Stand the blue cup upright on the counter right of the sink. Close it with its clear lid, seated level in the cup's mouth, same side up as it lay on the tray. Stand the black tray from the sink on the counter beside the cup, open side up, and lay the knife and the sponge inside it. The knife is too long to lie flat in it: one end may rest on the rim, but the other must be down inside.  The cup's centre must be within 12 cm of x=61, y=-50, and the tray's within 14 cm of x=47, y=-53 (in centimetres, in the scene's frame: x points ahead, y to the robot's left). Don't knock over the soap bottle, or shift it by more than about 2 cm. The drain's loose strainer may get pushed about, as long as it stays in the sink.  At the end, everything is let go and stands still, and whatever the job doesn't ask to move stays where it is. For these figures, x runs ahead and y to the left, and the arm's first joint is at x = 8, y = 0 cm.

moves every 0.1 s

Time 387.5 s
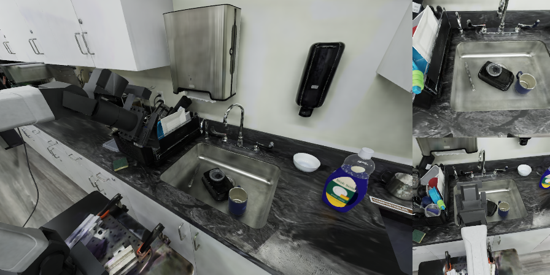C531 R452570361541566563583500445074

R513508500500502499500
R525517500501504499500
R534528497500506500500
R521536494495503503500
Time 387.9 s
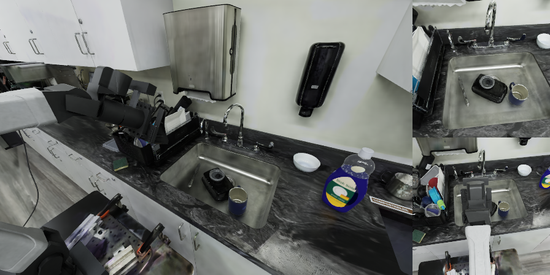C531 R461567362549558565579500439074

R519547495492502505493
R523548497493501504493
R531550496494503503500
R518546494493501504500
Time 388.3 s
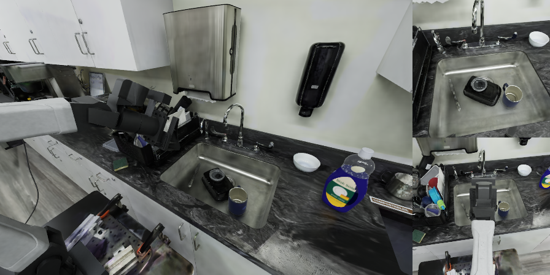C531 R471574362553557562576500435067

R517547494493501505500
R521546495494502504500
R530551494494504504500
R517549492493502506500
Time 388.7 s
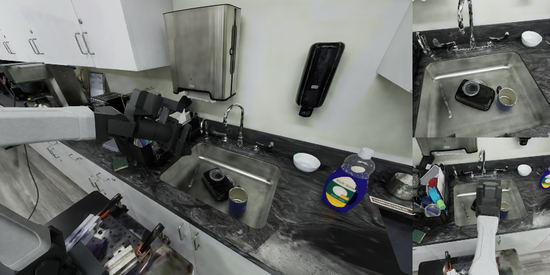C531 R480580363557556560572499431067

R516549492493502506493
R520547495495502504493
R528551494495504504500
R516549491494502506500
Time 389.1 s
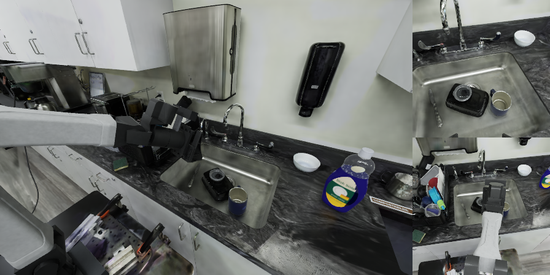C531 R490586363561555557569499427060

R515550491494502506500
R520547494495502504500
R527552493495504505500
R516547492494502506500
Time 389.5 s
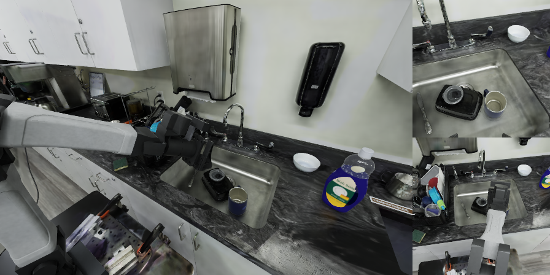C531 R498595362563556554565499424060

R518541494496503504492
R525534497498503502492
R531540496498504502500
R522536495497503504500
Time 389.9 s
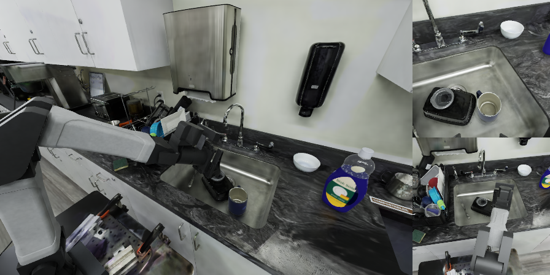C531 R507603361566555551562499421053

R521533496497503503500
R527530499499504501500
R535534499499505500500
R523533495498505503500
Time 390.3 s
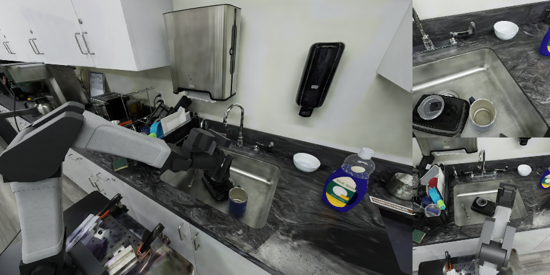C531 R516608362568553549559499419053

R521536494498505504493
R526535496499505502493
R535537497499507501500
R533546494499507503500
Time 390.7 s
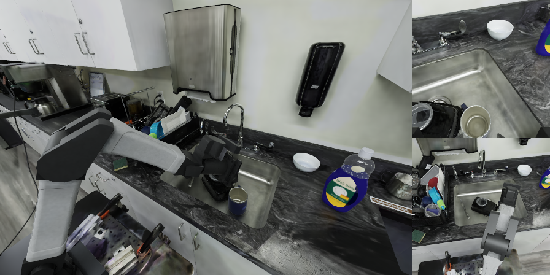C531 R526615362571552548556499417045

R531550494498507503500
R528549494498507503500
R524551496498506503500
R520550496498505503500
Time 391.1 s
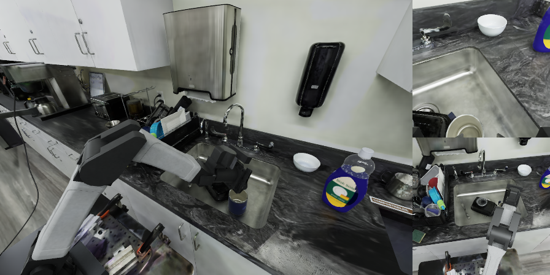C531 R536625363574551545552500414045

R515549496498504504500
R508541494498504504500
R505537495498503503500
R504534496498503503500
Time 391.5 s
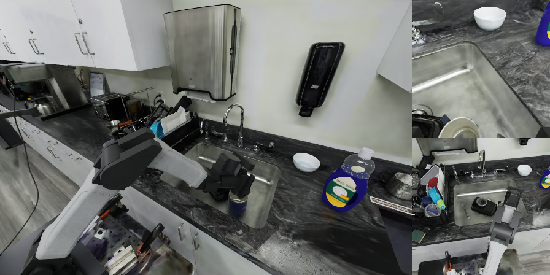C531 R539632364574551544551500414045

R504535496498503503500
R502536495498502504500
R500535494497502504500
R499533494497502504500
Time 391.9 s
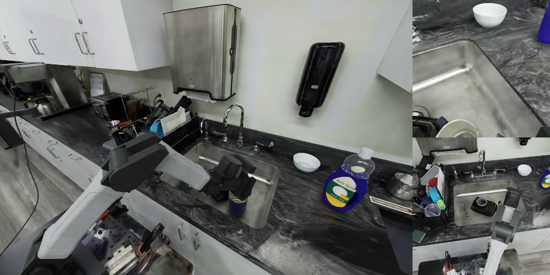C531 R541637365574551543550500414045

R500531494498502504500
R500531494498502503500
R500531494498502503500
R498530493497502504500
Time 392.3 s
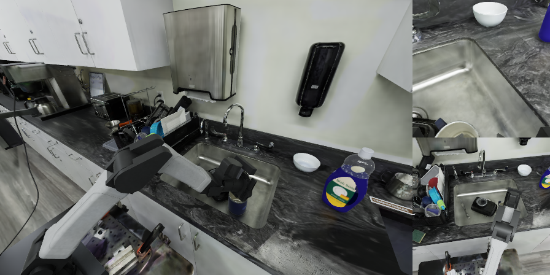C531 R542639365575550543550500414045

R497528492497502504500
R497524492497502504500
R497524492498502504500
R497524492498502504500
R496524492497502504500
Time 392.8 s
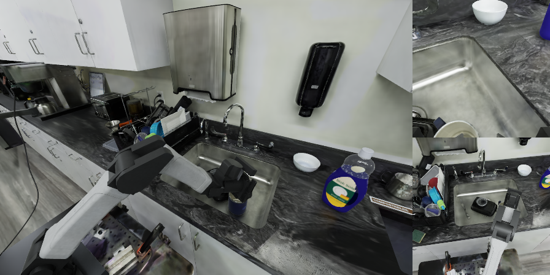C531 R542641365574551543550500413045

R496522493498502504500
R497514495498501502500
R499506497
hold
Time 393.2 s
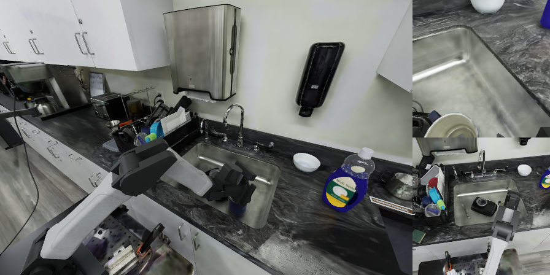C531 R541645363574554541549500413045

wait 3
R504508502
R509516504500501501500
R510522504
R507523502
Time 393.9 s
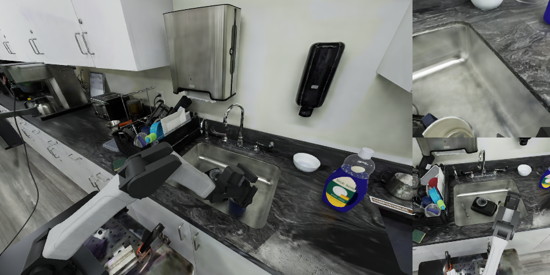C531 R543650364574554541548500413045

R503515501
R503510502
R504506503
R505505503
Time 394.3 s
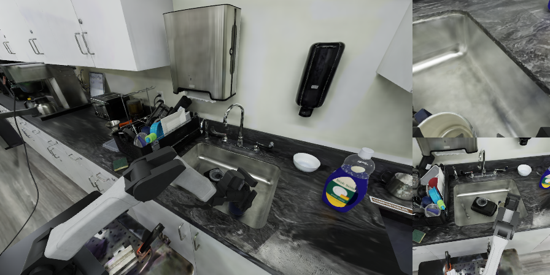C531 R543655364573555540548500412045

R503504502
R502505502
R503505502
R503506503
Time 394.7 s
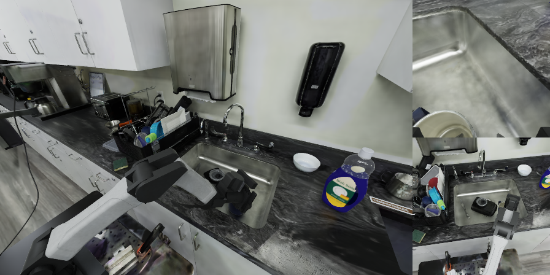C531 R543658364573555540548500412045

R503507502
R502505502
R502502502
R501501502
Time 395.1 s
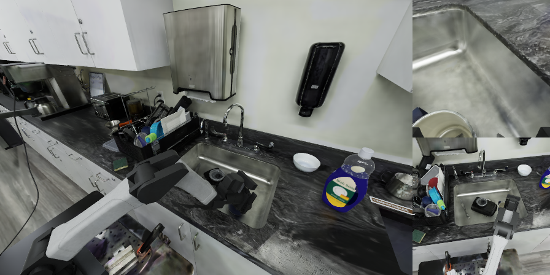C531 R544659364573555540548500412045

R501501502
R502501501
hold
hold
hold
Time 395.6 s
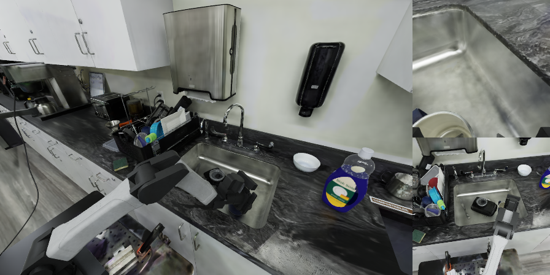C531 R544659364574554540548500412045

R500500500500500500460
R500500500500500500460
R500500500500500500470
R499501500500500500489
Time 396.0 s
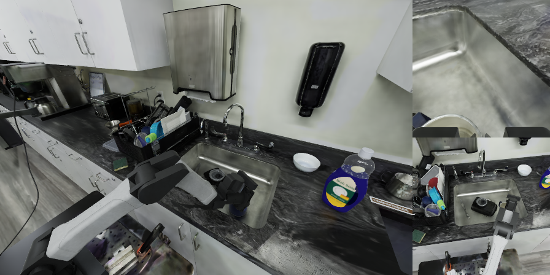C531 R544659365574554540548501412011

R499501500500500500490
R499502499499499500490
R504484502501499497490
R509466505503499495490
R510446505503500494490
R511426505503500493490
R512427505504500492490
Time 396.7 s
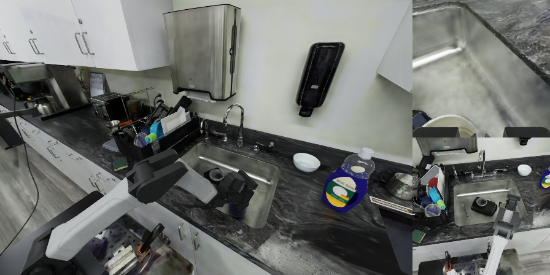C531 R543658364572557539547500412011

R515429508505499490490
R512416505505499491490
R509426503504499492490
R508410501504500493490
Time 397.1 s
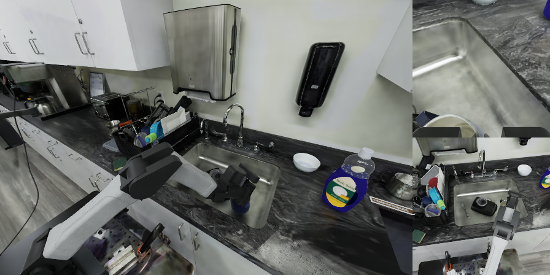C531 R544649363572557539547500412008

R509419503505500492492
R509428505505499491493
R507419503505499492493
R502408498503500495493
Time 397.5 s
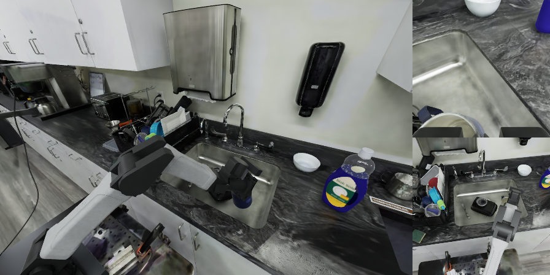C531 R543640362571560537547500412007

R504413500504499493493
R513416505507499488493
R514429507507499487493
R513421499506500490493
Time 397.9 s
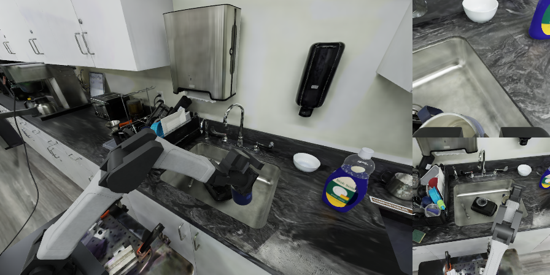C531 R543632361571560537546500411007

R511426499505500491493
R513425501506500490493
R517424507508499487493
R515427510508499487493
